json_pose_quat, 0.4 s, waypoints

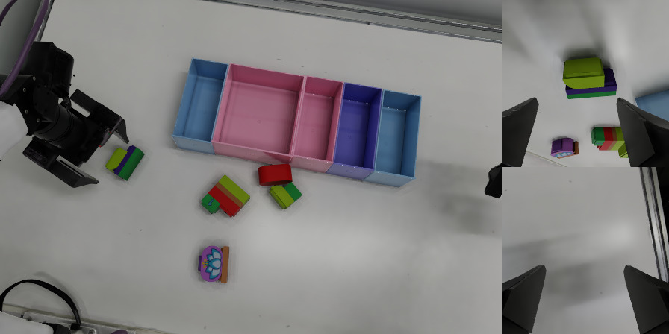R 399 -405 126, 71 -18 -68, -18 -98 6, 88. L 335 315 68, 5 3 -100, 91 -40 4, 88. Camera 187 21 746, 25 4 -97, 17 -99 0
{"right": {"position": [0.399, -0.405, 0.126], "rotation": [0.066, 0.915, -0.071, 0.393], "gripper": 0.088}, "left": {"position": [0.335, 0.315, 0.068], "rotation": [0.003, 0.837, 0.546, 0.031], "gripper": 0.088}}

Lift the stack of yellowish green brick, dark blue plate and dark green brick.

{"left": {"position": [0.336, 0.303, 0.066], "rotation": [-0.001, 0.816, 0.578, -0.005]}}
